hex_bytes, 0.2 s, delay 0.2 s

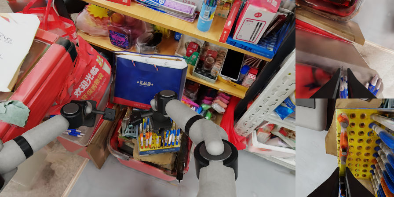R 63 917 358, 0 94 -34, -15 34 93, 8. L -212 927 408, -1 100 5, -8 5 -100, 10. Camera 970, 2 87 49, 100 -2 0

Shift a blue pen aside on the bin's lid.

7FA803801800800800F9680380B7FA800800800E33
